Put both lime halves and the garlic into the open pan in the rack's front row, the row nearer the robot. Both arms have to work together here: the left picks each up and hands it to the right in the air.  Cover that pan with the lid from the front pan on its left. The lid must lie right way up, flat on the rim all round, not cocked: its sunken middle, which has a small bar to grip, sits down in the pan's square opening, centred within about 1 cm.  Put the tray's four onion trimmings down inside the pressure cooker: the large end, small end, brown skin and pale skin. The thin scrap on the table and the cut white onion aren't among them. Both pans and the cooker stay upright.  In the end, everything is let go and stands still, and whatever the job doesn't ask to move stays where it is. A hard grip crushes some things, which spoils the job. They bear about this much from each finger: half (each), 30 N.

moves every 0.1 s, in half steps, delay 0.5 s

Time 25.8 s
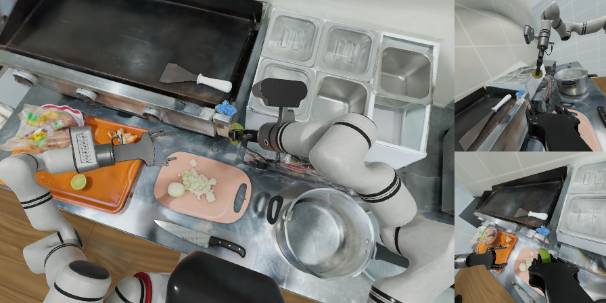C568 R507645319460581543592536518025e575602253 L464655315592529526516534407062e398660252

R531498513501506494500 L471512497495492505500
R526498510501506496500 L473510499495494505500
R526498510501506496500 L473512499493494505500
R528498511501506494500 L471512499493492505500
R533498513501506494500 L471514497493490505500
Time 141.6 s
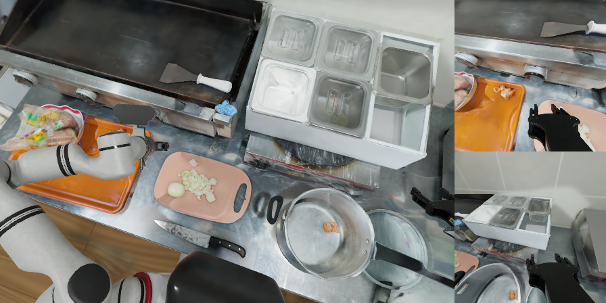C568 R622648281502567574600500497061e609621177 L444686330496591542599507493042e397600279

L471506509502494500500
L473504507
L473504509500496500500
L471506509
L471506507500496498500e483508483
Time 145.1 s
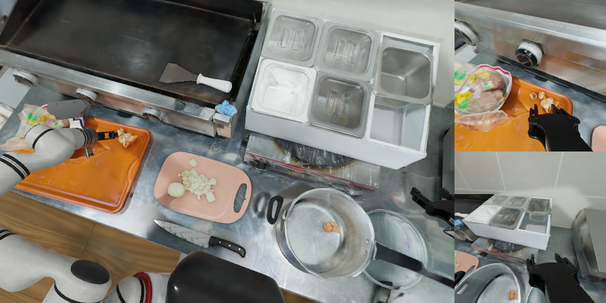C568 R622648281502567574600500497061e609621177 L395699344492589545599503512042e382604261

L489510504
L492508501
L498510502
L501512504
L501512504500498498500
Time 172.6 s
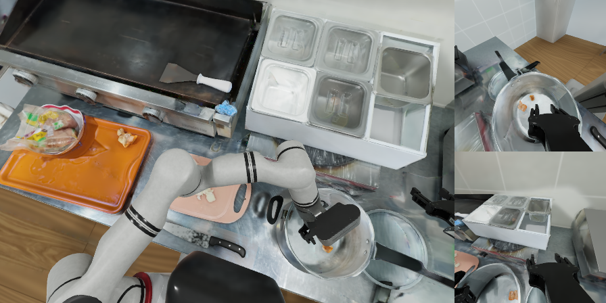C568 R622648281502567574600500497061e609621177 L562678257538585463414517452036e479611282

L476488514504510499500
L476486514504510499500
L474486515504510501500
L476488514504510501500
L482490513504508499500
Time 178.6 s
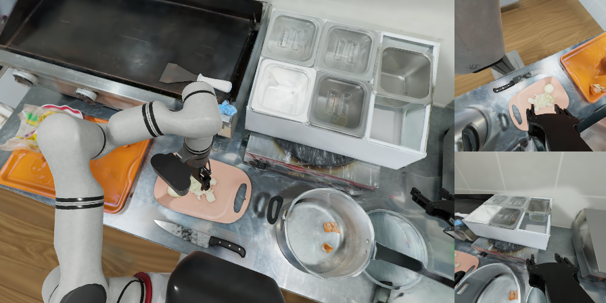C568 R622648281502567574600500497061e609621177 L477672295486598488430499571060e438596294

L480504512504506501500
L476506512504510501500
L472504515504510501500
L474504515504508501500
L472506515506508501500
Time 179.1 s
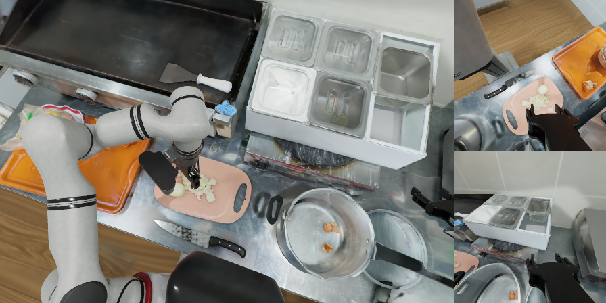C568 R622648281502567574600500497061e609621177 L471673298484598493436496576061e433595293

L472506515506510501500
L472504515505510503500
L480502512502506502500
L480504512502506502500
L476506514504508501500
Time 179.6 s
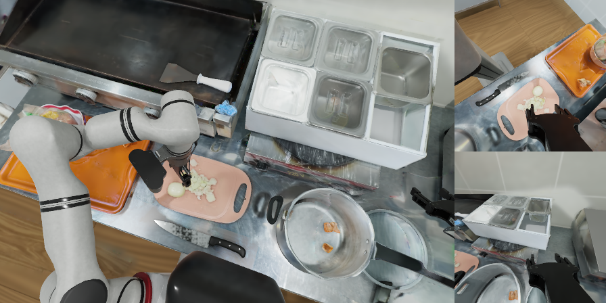C568 R622648281502567574600500497061e609621177 L464675301483598497443492582061e428595293

L472506517504508501500
L472504517504508501500
L472504515504508501500
L474506515504510501500
L472506517505510503500
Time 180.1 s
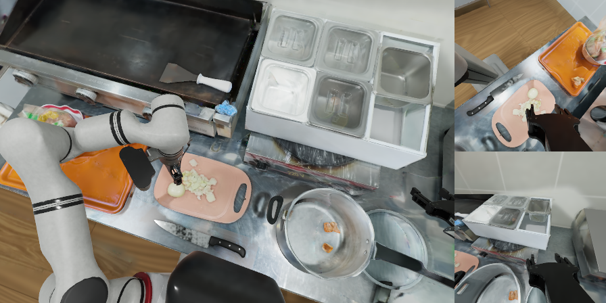C568 R622648281502567574600500497061e609621177 L459676303481598501450489586061e424595292

L480504514502506502500
L480504514502506502500
L476506516502508502500
L472506517502508502500
L472506517503508504500
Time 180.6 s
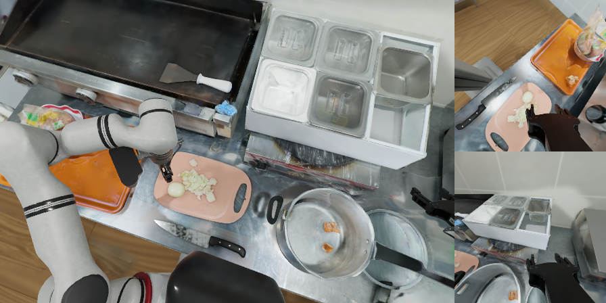C568 R622648281502567574600500497061e609621177 L452678306480598505458486590061e418596290

L475506519503510504500
L475506519502510502500
L472506517502508502500
L478504514502506502500
L480504516502506502500e487512498
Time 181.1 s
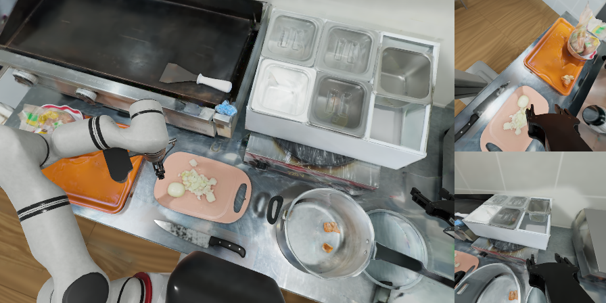C568 R622648281502567574600500497061e609621177 L447679310479597508466485593061e414596289

L479506518501508504500e487514498
L475510519501510504500
L477508518500510502500
L475506519501508504500
L475506521501508504500
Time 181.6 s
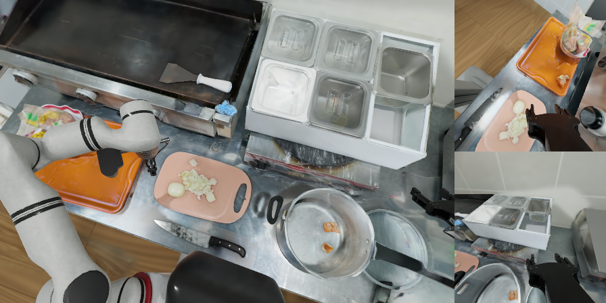C568 R622648281502567574600500497061e609621177 L441681313478597511474483595061e411596287

L475508521500510502500
L478506516500506502500
L479506518501504504500
L479508522501508504500
L479510522498510502500
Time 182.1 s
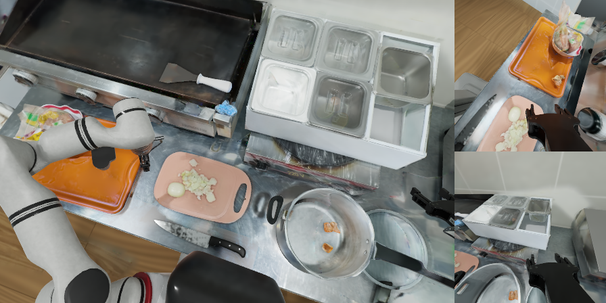C568 R622648281502567574600500497061e609621177 L436683318476596513484483597061e408598286

L479510520498510502500
L479510520499508504500
L479510520499508504500
L479510522499510504500
L484508515498506502500
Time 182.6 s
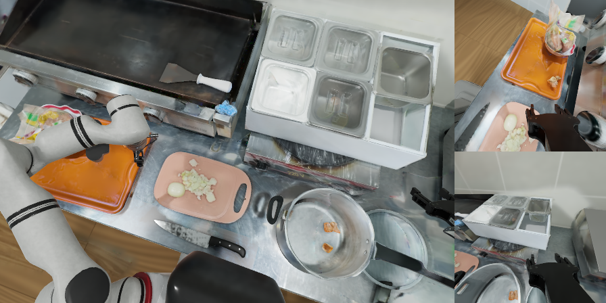C568 R622648281502567574600500497061e609621177 L431684322475596514492483598061e406599286

L486508515498506502500
L483510519498508502500
L479512522499508504500
L481512521497510505500
L483512521497510505500
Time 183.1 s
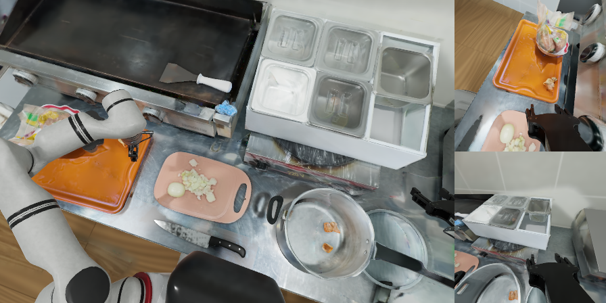C568 R622648281502567574600500497061e609621177 L426687327473595515501485599061e405601285

L481512521499508504500
L481512521499510504500
L486508515498506502500
L488510514498506502500
L487514518497508505500
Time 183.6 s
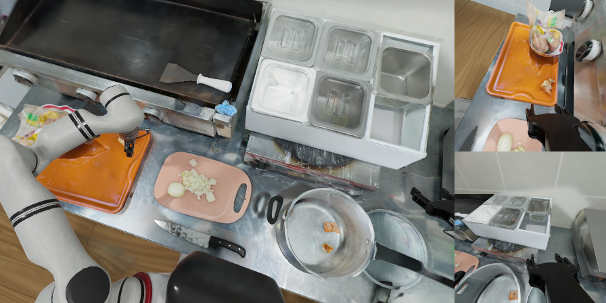C568 R622648281502567574600500497061e609621177 L422689332472595514509488599061e406603286

L483516519497508505500
L485514521496510503500e505522505
L483514521497510505500
L483516519497508505500
L487516517497508505500
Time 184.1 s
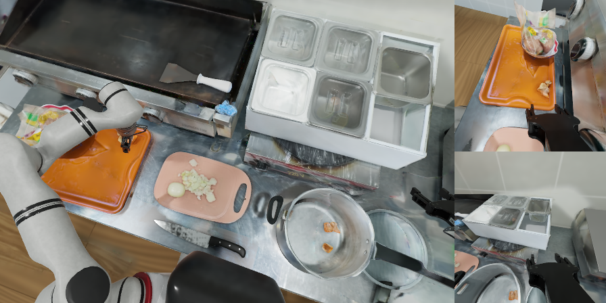C568 R622648281502567574600500497061e609621177 L418692336470594515517490598062e406605287

L492508514498506502500
L493510509500504502500
L492514510500504502500
L491518508498506502500
L491514508
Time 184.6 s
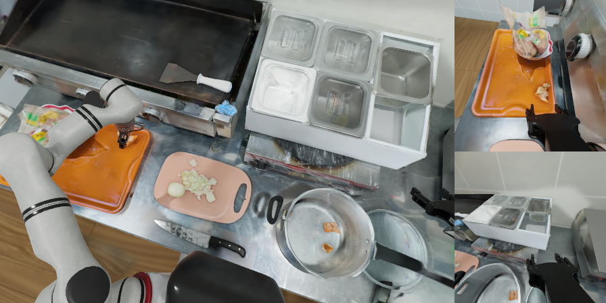C568 R622648281502567574600500497061e609621177 L414696341468594514526495597062e408609289

L491512508498502502500
L491512506498504502500
L495510505
L493510505498502502500
L493510505
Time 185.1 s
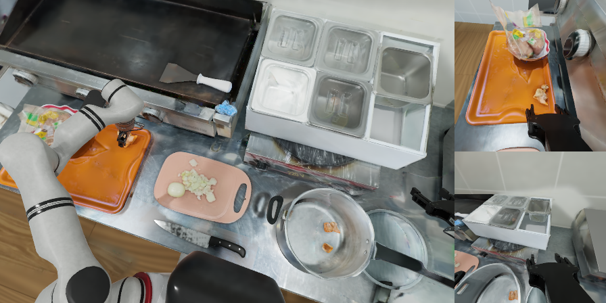C568 R622648281502567574600500497061e609621177 L412699344467593514530496595062e409611289

L497508507500504502500
L497506507
L494508503
L492508503498502502500
L492508503
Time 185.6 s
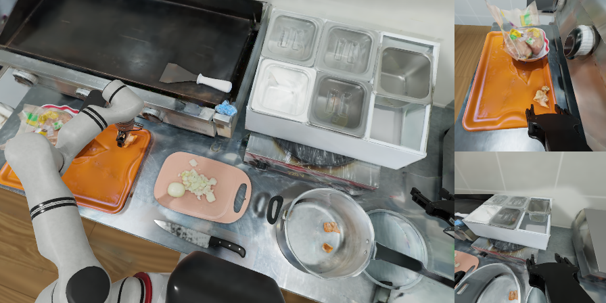C568 R622648281502567574600500497061e609621177 L410702345466593513532498595062e410613290

L495508507500504502500
L495508507
L492508503498502502500
L494508503
L499504504
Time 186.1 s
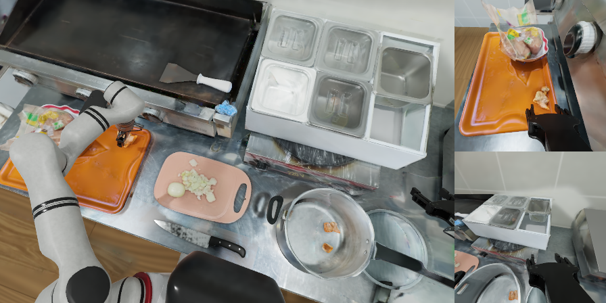C568 R622648281502567574600500497061e609621177 L409704345466593513534499594062e411615290

hold
hold
hold
L498500502503510504500
L498500500505518507500
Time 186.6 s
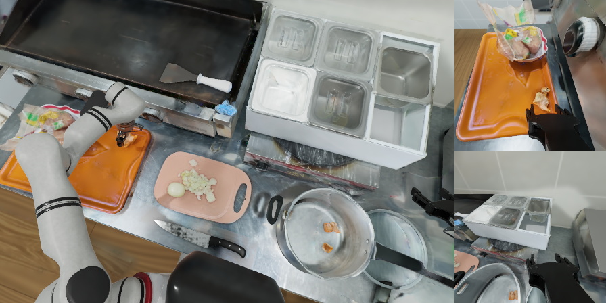C568 R622648281502567574600500497061e609621177 L408706346465593513536500593062e412616291

L492500499506524513500
L488500502509530517500
L487512504508526513500
L479520508506518509500
L485514505503510506500
L489516504
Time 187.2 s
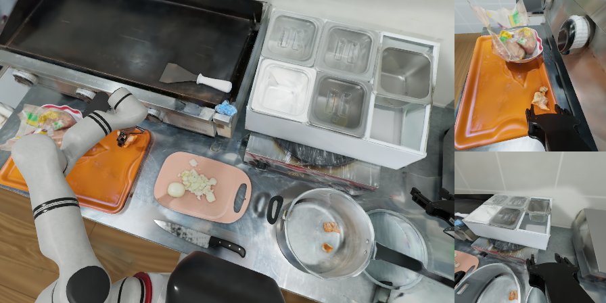C568 R622648281502567574600500497061e609621177 L409706347463591518544500590062e410616290

L489522508
L487524506
L489524506
L487526506
L487526506
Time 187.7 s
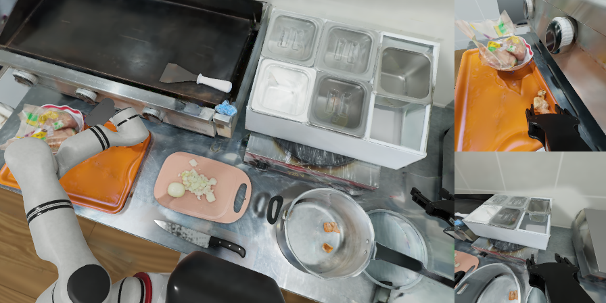C568 R622648281502567574600500497061e609621177 L406709348460587530559500581062e406616288

L489522506
L490520504
L494512501500500500494
L498506500500500500494
L498502500500500500487
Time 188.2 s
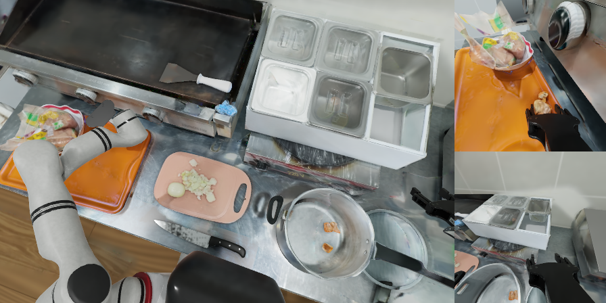C568 R622648281502567574600500497061e609621177 L403715350460587530559500581062e407620288

L498502500500500500487
L498502498500500500487
L498502498500500500487
L498500498498500500487
L498500500500500500487
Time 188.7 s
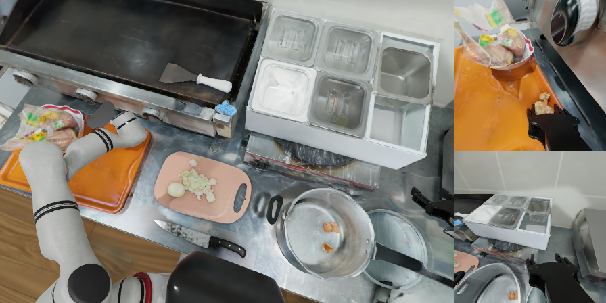C568 R622648281502567574600500497061e609621177 L402718351460587530559500581055e407622288

L500492500500498500494
L502482500500500500494
L502466500500500500494
L500456502500500500504
L501452504
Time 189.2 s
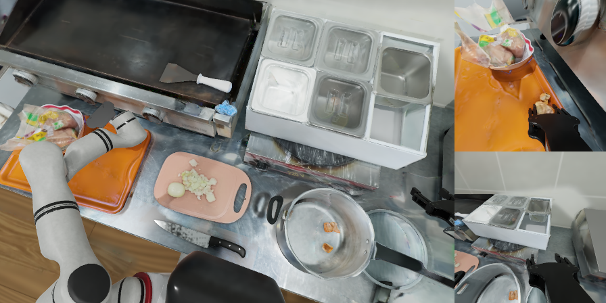C568 R622648281502567574600500497061e609621177 L402718351460587530559500580048e407622288

L502452502
L502470502
L500488502
hold
L500496502
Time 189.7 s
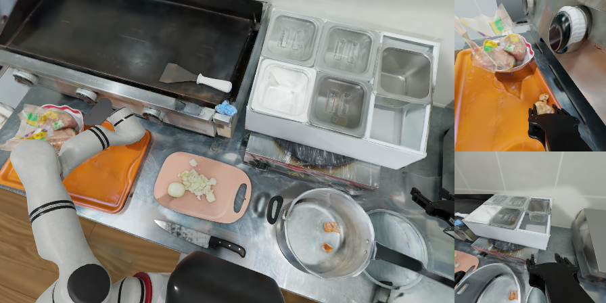C568 R622648281502567574600500497061e609621177 L402712350460587529559501581048e406619287

L498496502
L498496502
hold
hold
hold
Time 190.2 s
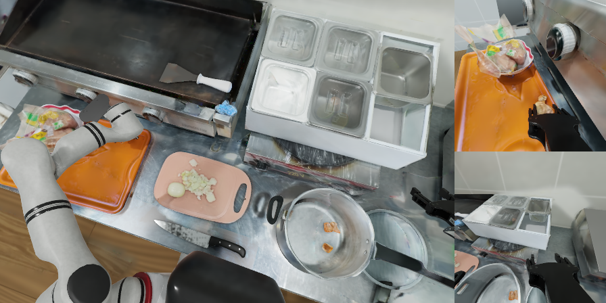C568 R622648281502567574600500497061e609621177 L403708350460587529559500581048e405615287

L511474496500508500500
L525448490500518500500
L547430478502524498500
L565424464502528498500
L578428460500530498500
L582432459500528500500
L560456469502518500500
L534476484502510500500
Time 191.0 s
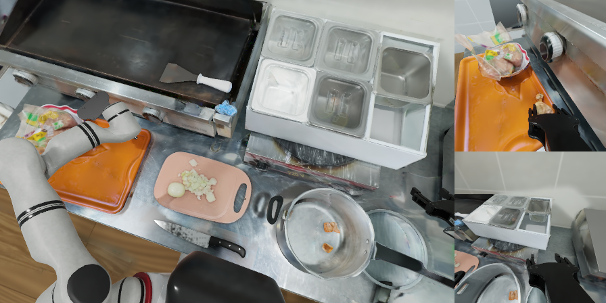C568 R622648281502567574600500497061e609621177 L407701348463587533566500575048e403610286

L518486489500506500500
L523486490500506500500
L522486488500506500500e502504502
L524486488500508498500e500504502
L524492486498508498500
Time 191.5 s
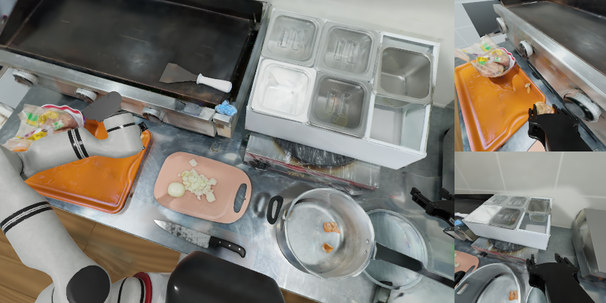C568 R622648281502567574600500497061e609621177 L424686340472587540581499559048e402600283

L522490486498506500500
L515492493
L517494491500506500500
L522492486500506500500
L526490487500506498500
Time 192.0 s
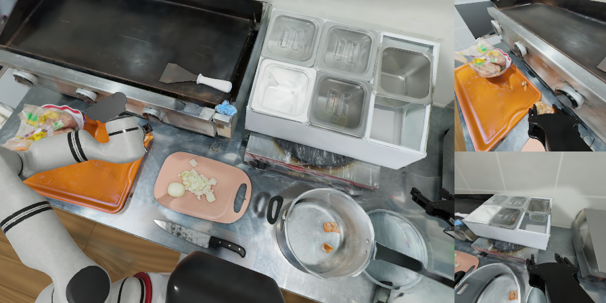C568 R622648281502567574600500497061e609621177 L430682337475588542584498554048e403599283

L527488489500508498500
L524490488500508500500
L524488488500506500500
L526490485500506500500
L528490485500508500500
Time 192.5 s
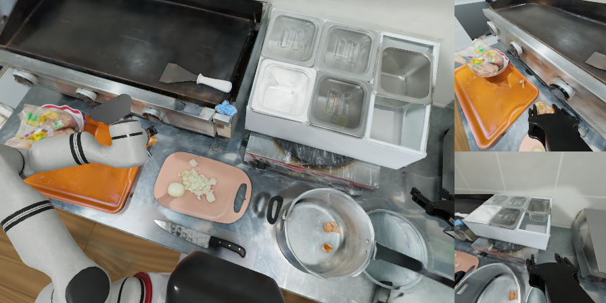C568 R622648281502567574600500497061e609621177 L435680334477588542586498550048e404598284

L517494491
L517494493500504498500
L522494488498506498500
L528492487498508500500
L528492485500508500500
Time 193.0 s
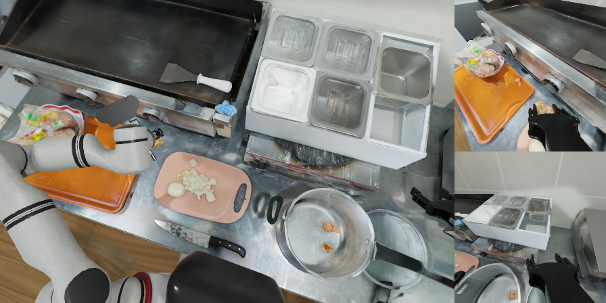C568 R622648281502567574600500497061e609621177 L440677331480588544589498546048e406596285

L528492485500508498500
L526492485498508500500
L526492487500506500500
L528492487500506498500
L517496491
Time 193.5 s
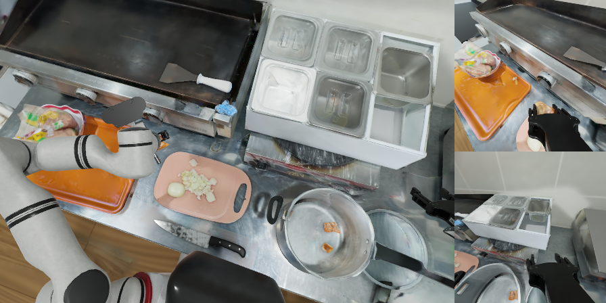C568 R622648281502567574600500497061e609621177 L446674329482588544591498540048e409595286

L517496491498506500500e510508508
L522496486498508500500e514510510
L528496485500508500500
L528494485500506500500
L528494485498506500500
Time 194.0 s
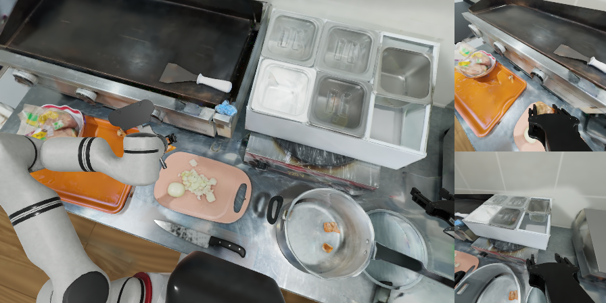C568 R622648281502567574600500497061e609621177 L452672326486588545593497536048e412594287

L528494485498508498500
L528494487500508498500
L528494487500508500500
L519498491
L516498489498504500500
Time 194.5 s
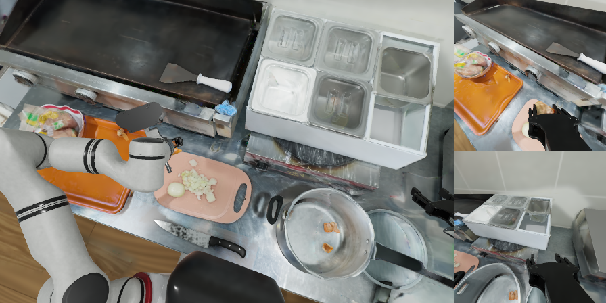C568 R622648281502567574600500497061e609621177 L458670323488588546595497531048e415595289

L522496486498504500500
L528496485500506498500
L528496487500508498500
L528496487498508500500
L528496487498508500500
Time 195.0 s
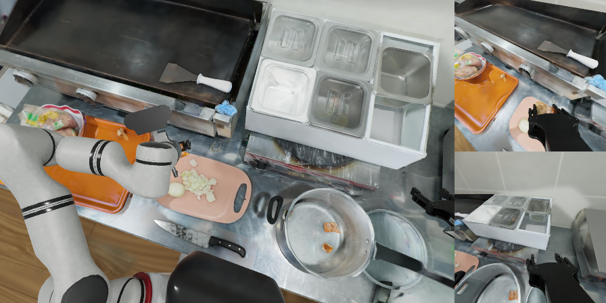C568 R622648281502567574600500497061e609621177 L463668320491588546597497525048e419594290

L528496485500508500500
L528496485500506500500
L518498489
L517500491498504500500
L520500488498506500500
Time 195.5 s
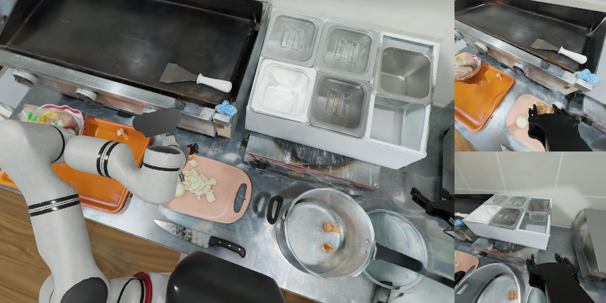C568 R622648281502567574600500497061e609621177 L470667317494589546598496520048e424593291

L528498485500508498500
L528498485500508498500
L528498485498508500500e523510506
L528498485498508500500e526512508
L528498487500508500500
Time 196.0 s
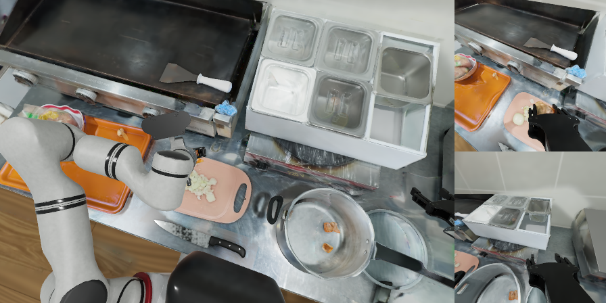C568 R622648281502567574600500497061e609621177 L475666315496589546599496516048e428593292

L528498487500506500500
L519500493
L517500491500504500500
L522500488500506498500
L528500487498508498500
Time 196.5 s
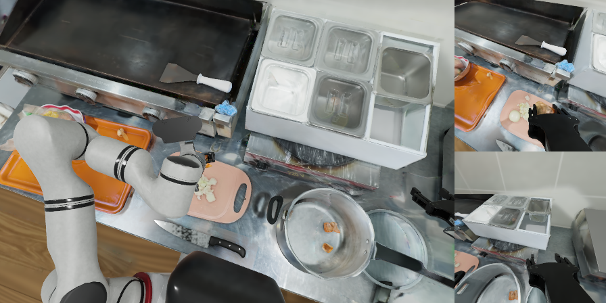C568 R622648281502567574600500497061e609621177 L482665311500589545599496509048e433594293

L528500487498508500500
L528500485498508500500
L528500485500508500500
L528500485500506498500
L528500487498506498500
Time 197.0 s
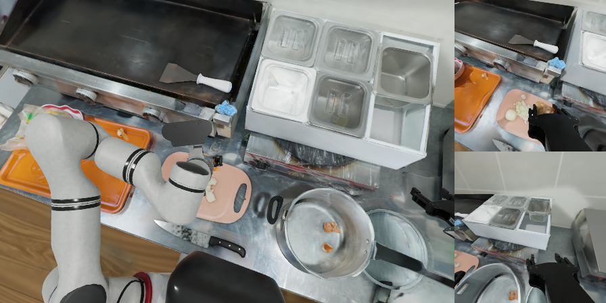C568 R622648281502567574600500497061e609621177 L487664309502589545600495505048e438594293

L519502493
L519502491500506500500
L524502488500506500500
L528502487500508500500
L528502487500508500500
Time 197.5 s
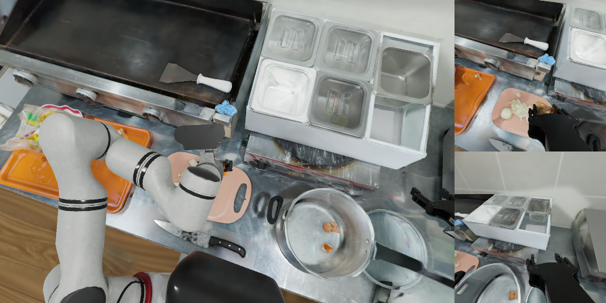C568 R622648281502567574600500497061e609621177 L494664306505590544600495499048e443593293

L528502487500508498500
L530502487500508498500
L528500487498506500500
L528500487498508500500
L519502491
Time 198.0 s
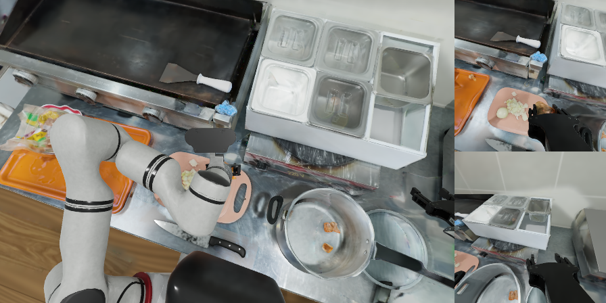C568 R622648281502567574600500497061e609621177 L500664303508590543600494494048e447593292

L519504491500504500500e516512499
L525504490500506500500
L528504487500508498500
L528502487500508498500
L530502487500508498500
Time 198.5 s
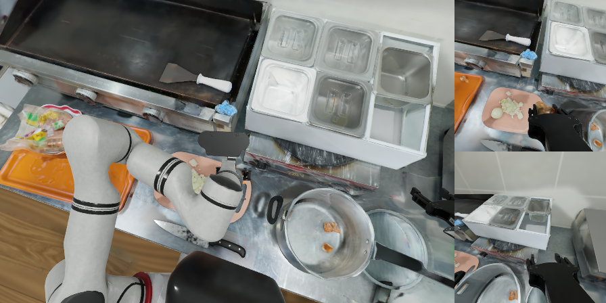C568 R622648281502567574600500497061e609621177 L506663300511590541599493488048e452593291

L530502487500508498500
L528502487500508500500
L528504487498508500500
L519504491
L517504491500506500500
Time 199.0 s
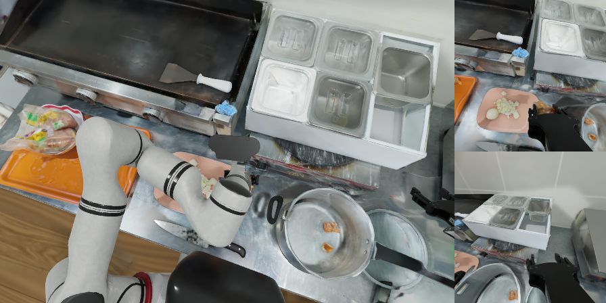C568 R622648281502567574600500497061e609621177 L512664297514590540598493482048e456595291

L523504490500508500500
L528504487500508498500
L528504487500508498500
L528504487500508500500
L528504487500508500500
